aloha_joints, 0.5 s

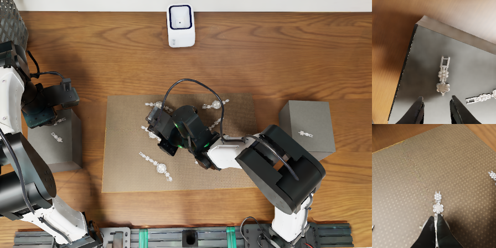R joints 42 111 44 30 -16 -11, 303 90 34, 38 71 -59, 88 -47 0, 2. L joints 20 104 85 -72 0 83, 309 363 126, -2 0 -100, -89 -46 2, 22. Camera -8 32 903, 36 -4 -93, -3 -100 3
[0.345, 1.819, 1.476, -1.250, 0.003, 1.447, 0.23, 0.738, 1.941, 0.768, 0.516, -0.277, -0.197, 0.02]

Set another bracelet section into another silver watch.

[0.322, 1.799, 1.426, -1.215, 0.002, 1.451, 0.23, 0.738, 1.941, 0.768, 0.516, -0.277, -0.197, 0.02]
